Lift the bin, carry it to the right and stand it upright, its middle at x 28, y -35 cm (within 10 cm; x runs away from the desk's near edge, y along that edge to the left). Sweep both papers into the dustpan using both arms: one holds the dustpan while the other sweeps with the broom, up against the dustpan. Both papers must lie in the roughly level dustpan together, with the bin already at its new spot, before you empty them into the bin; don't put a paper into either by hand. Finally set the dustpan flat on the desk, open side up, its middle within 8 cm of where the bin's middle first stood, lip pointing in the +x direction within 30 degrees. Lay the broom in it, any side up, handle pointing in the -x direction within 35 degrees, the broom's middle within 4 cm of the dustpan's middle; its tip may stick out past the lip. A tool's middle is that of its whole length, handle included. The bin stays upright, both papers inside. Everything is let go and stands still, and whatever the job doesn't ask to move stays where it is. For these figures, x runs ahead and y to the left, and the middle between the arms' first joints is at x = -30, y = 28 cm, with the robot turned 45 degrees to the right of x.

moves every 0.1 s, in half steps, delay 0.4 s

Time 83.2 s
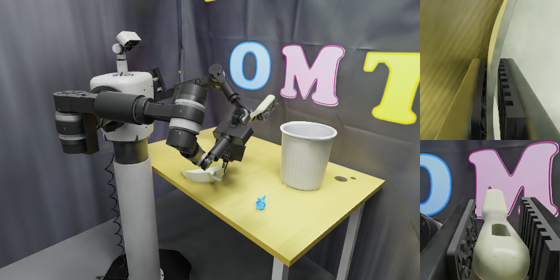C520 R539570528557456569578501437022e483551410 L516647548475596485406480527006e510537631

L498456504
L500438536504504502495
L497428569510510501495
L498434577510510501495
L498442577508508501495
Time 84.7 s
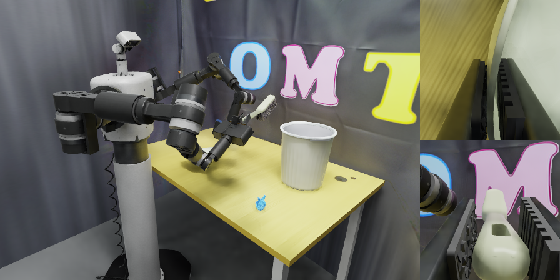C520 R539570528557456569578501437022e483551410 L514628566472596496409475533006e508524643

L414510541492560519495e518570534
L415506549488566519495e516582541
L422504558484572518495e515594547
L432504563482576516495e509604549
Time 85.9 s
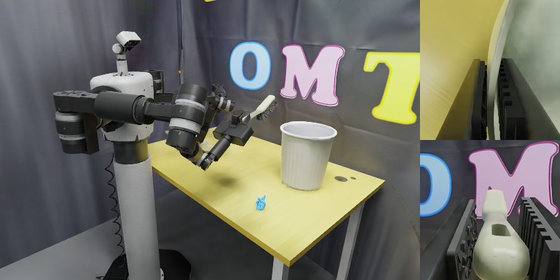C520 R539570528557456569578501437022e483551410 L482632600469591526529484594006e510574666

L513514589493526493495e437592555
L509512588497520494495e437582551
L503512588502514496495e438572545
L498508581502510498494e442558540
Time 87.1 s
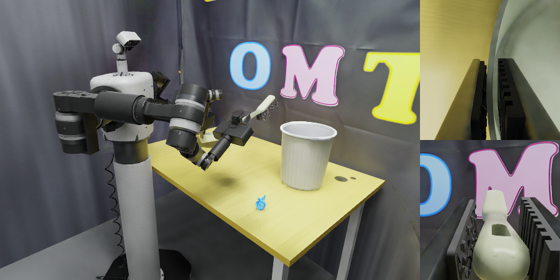C520 R539570528557456569578501437022e483551410 L488637646493596529570484570006e482617692

hold
hold
R501506512e505508508
R507520544494498499490e513524525
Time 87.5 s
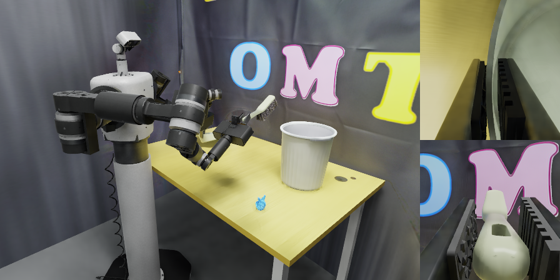C520 R539570528557456569578501437022e484552411 L488637647492595529570484570006e482617693

R513540583488494499490e521544544
R516556617486492501490e525564566
R515570643484490504490e525582584
R513580662483490506490e520594598
R506586672483490510490e512602611
R498588675483490512490e500604619
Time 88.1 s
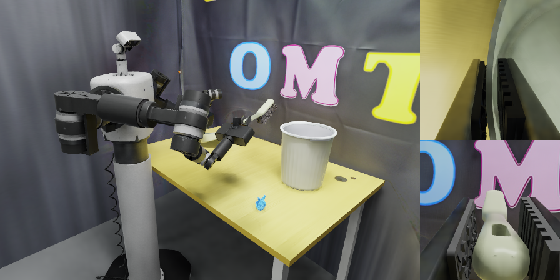C520 R542578542555461574579495439022e486560419 L488637647492595529570484570006e482617693

R488588670483488514490e487604622
R480584659486488518490e476596619
R473582642488490519490e467584612
R467572624490490517490e462570602
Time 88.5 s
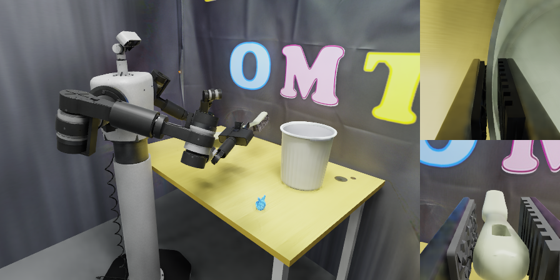C520 R545597578550476583584490447022e488579440 L488637647492595529570484570006e482617693

R466560602494490517490e463556586
R469544574495494515490e471540565
R478526542497496508490e482522536
R494508517e494508515
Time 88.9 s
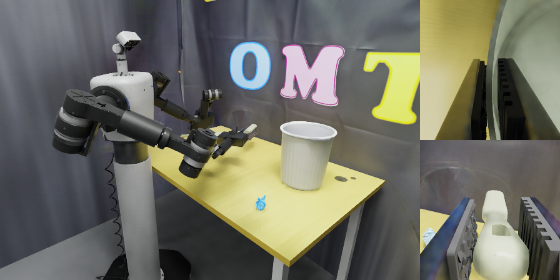C520 R540614608545492589589495455022e484596461 L488637647492595529570484570006e482617693

R498500504
hold
hold
hold
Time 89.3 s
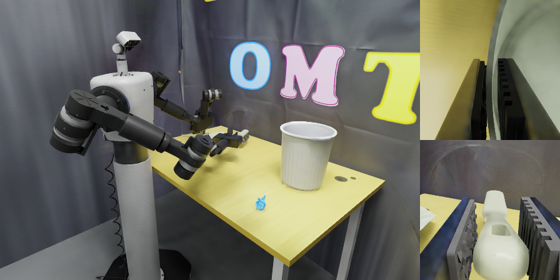C520 R536621618541497591591499459022e479602472 L488637647492595529570484570006e482617693

L504500496502500498494e506492501
L512504485501500494494e521470508
L521508474501496490494e534442521
L525512471501490490494e541418528
L524518477501486492494e542406532
L519520486501480494494e536402532
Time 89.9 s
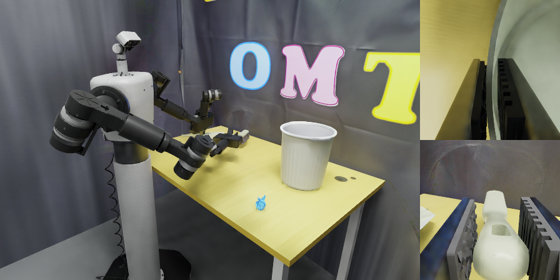C520 R536621618542497591591500458022e479602472 L488638645494595530569483570006e484613694

L514522495502478496493e527410529
L510518503502478498492e517428524
L505510506502484500491e508456515
L505502506502494500490e503482508
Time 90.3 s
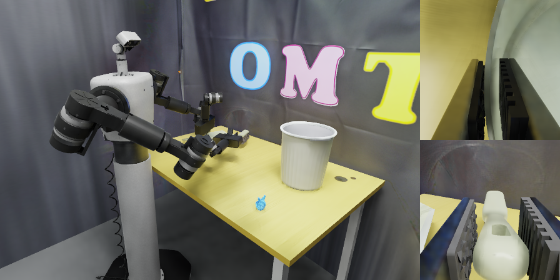C520 R536621618542497591591500458022e479602472 L492642639496596528560480577008e491598699

L502500502500500500490
hold
hold
hold
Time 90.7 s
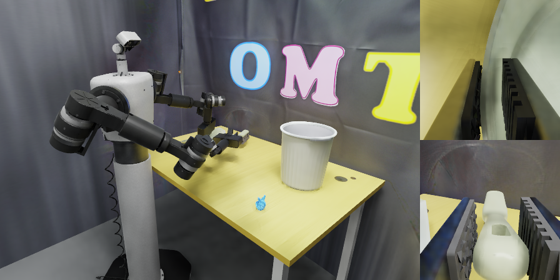C520 R536621618542497591591500458022e479602472 L493644639493596528552479583010e494587702

L498502500507496511490
L498504502514494521490
L500504498515494525491
L500504498515494525491
L500506498515494525492
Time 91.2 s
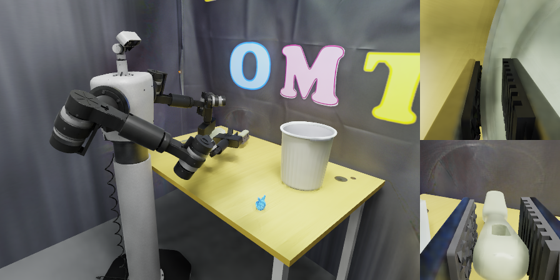C520 R536621618542497591591500458022e479602472 L493644640489595530551479584010e495587701

L498506498515494525493e512518463
L500504498509496513524e505516475
L500502496502500504525
L500500498500500500513
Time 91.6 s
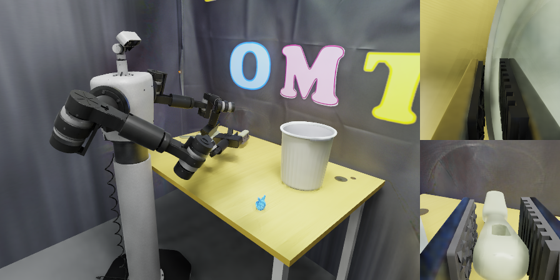C520 R536621618542497591591500458022e479602472 L493645640471587540551479583006e498588695

hold
hold
hold
L500502500493502489500
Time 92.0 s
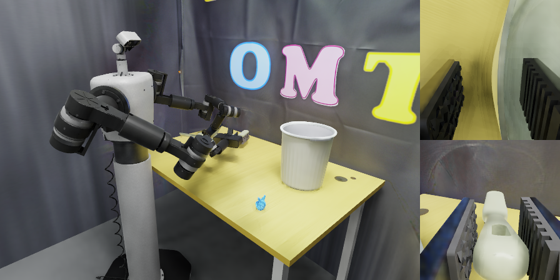C520 R536621618542497591591500458022e479602472 L493646640464583543551479583030e499589692

L502504500486506479500
L502502502485506475500
L500502502485506475500
L500502502483506476500
L500502502485506475500
L498500502493504487500e482514518
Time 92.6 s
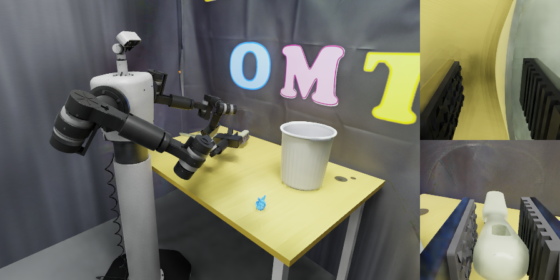C520 R536621618542497591591500458022e479602472 L493646639477590537551479583030e497589696

Le490514505
hold
hold
hold
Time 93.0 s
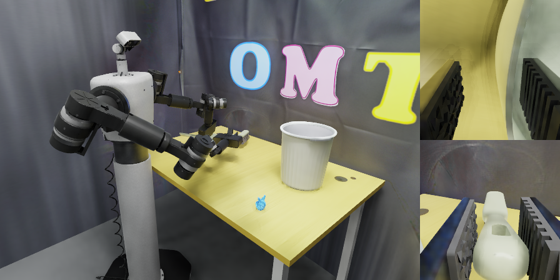C520 R536621618542497591591500458022e479602472 L493646639493596529552479583030e493589702

L506502501500484500495
L512504501500470500495
L508504501500482500500
L502502500500496500474
L500500500500500500474e496510498
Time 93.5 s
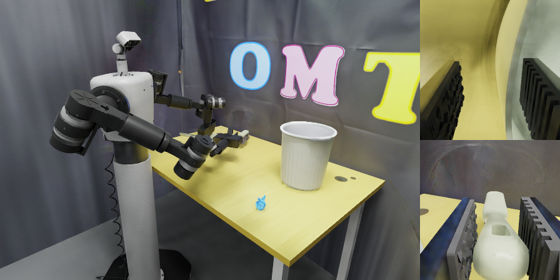C520 R536621618542497591591500458022e479602472 L494647639492596528547479585027e492591702

L500500500500500500491
L500500498498500500494
L500500500500500500495
L500500500500500500495
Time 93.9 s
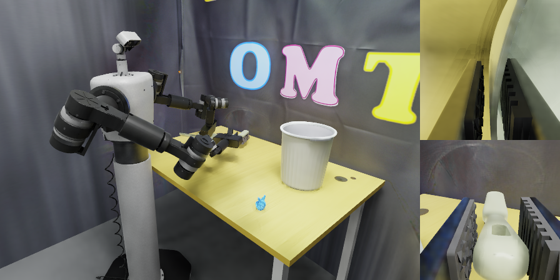C520 R536621618542497591591500458022e479602472 L495647640490596527540479589006e492591703

L500486502500504502495
L499474506500508504495
L499480506498510502495
L498492504498510502495
L498496504500510502495e496514498
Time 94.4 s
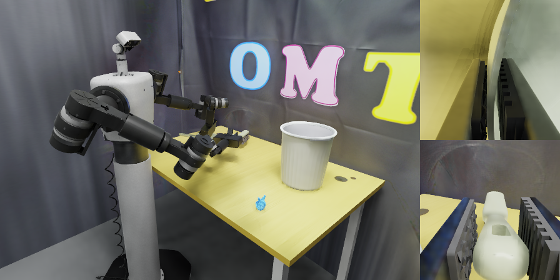C520 R536621618542497591591500458022e479602472 L494646640489595528542479589006e491592703

L499498506500508502495e494516499
L496500502498506504495
L498498502500506502495
L498498502
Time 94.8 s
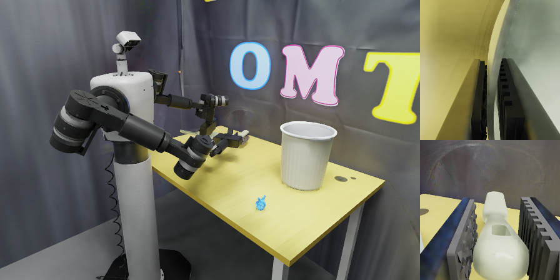C520 R536621618542497591591500458022e479602472 L494643641489595528548480585006e492591703

L498498502500504502495
L498498504500506502495e494514499
L500498504500506502495e492518499
L496500502498506504495
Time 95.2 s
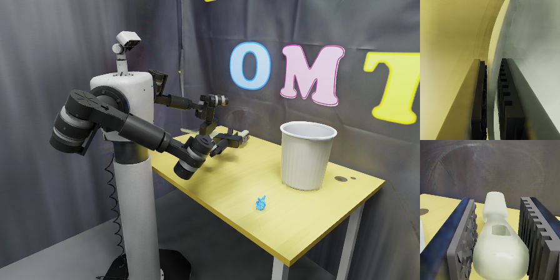C520 R536621618542497591591500458022e479602472 L494643642489595528552481583006e491593703

L498498504498506502495
L498498504500506502495
L498498504500508502495
L498498504500506502495
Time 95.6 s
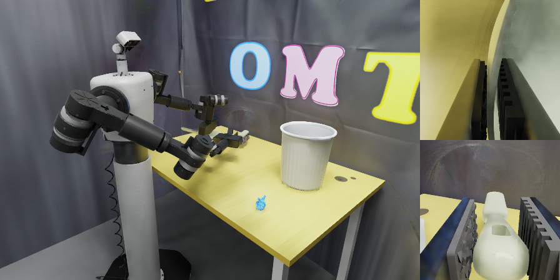C520 R536621618542497591591500458022e479602472 L493643642489595529557482580006e490594703

Le496514496
Le496514496
hold
hold
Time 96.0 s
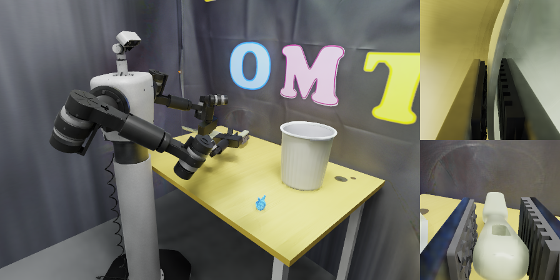C520 R536621618542497591591500458022e479602472 L493642643489595529561483578006e490594703

hold
R498506504 L502506500
R497512506 L502512500
R494516505 L502512500
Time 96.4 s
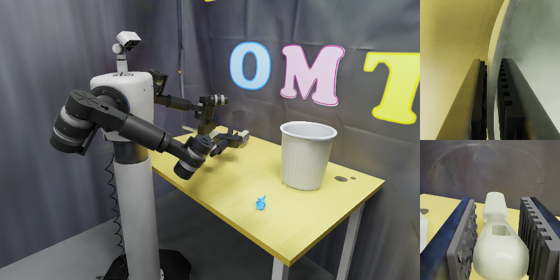C520 R536621618542497591591500458022e479603472 L493642644488595530561483578006e490595703

R494512505 L502512500
R496512504e481530508 L502512500
R496508504e481528506 L500508500e492520497
R498508500 Le492520497
R494506501
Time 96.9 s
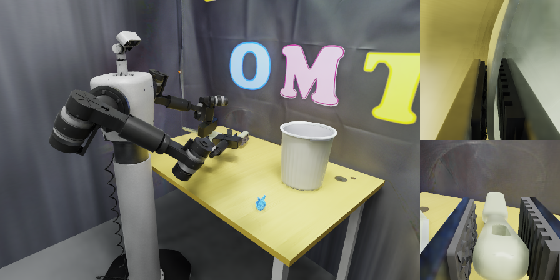C520 R535623619542497591591499458022e477605473 L494644643489595529561483578006e489597703

R492506501
R494506501
R494506501
R494504503
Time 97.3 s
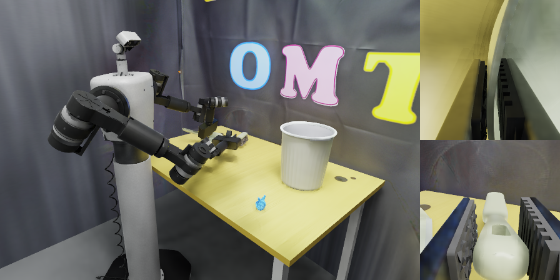C520 R534624620542497591591499458022e475609474 L494646643489595530561483578006e488599703

R496504502498498502490 Le494516497
R496504500 Le493518495
Re494512499
R496502500e490514501
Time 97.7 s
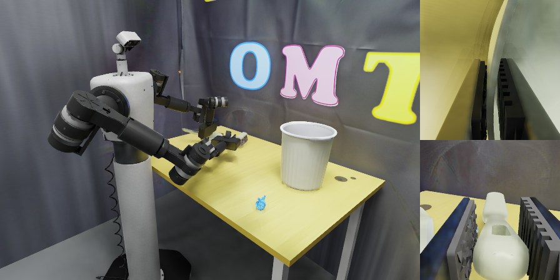C520 R533625620542497591591500458022e475609474 L494646643489595530561483578006e488599703

R498504498
R496504500
R496502502
R496504500 Le493516495
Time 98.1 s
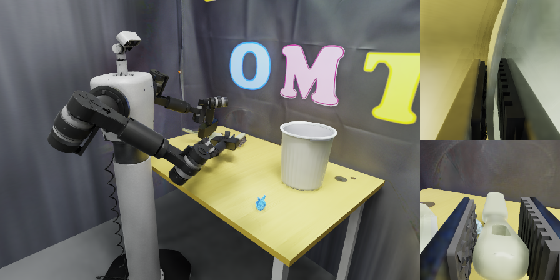C520 R532625621540498592592500460022e474610474 L494646643488595529561483578006e488601702

R496504500 Le493518495
R496504500
R496502500
hold
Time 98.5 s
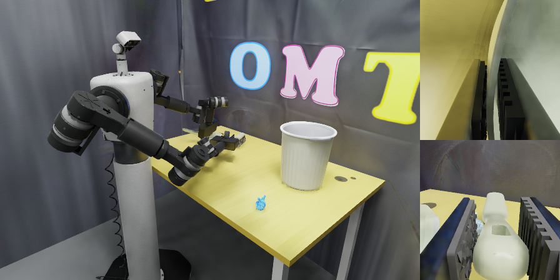C520 R531625621541497591591500459022e474610474 L494645644489595530561483577006e487601702

hold
hold
hold
hold
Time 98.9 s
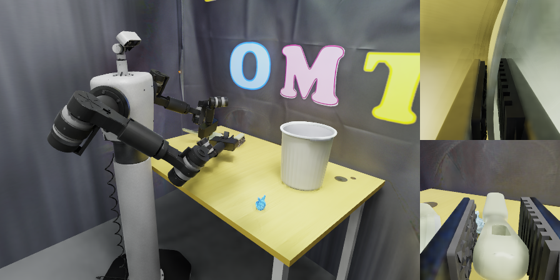C520 R530626621541497591591500459022e474611474 L494646643488595529561483578006e487603701

hold
R488500503498496500490
R476502504
R472498505500496498490
R476500504e496510496
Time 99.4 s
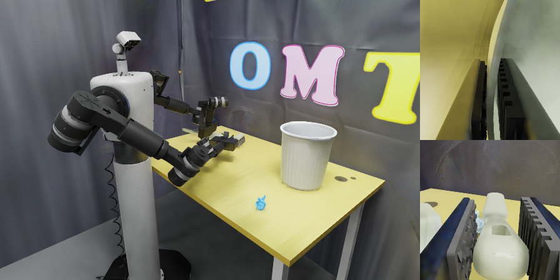C520 R530626621541497591591500459022e474610474 L494646643488595530561483578006e487603701

R478500504500496500490
R474502505500494502490
R472500505
R478500502500498500490
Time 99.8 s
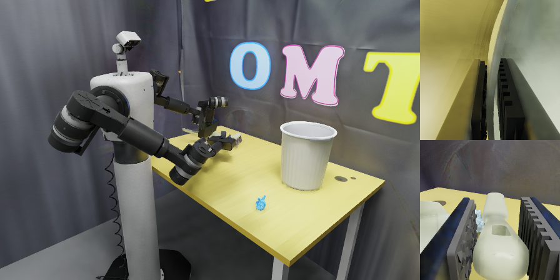C520 R525626622537498593593499463022e475609473 L494646643488595530561483578006e487603701

R476500504500494498490
R474500503
R474502503500496502490
R476500504
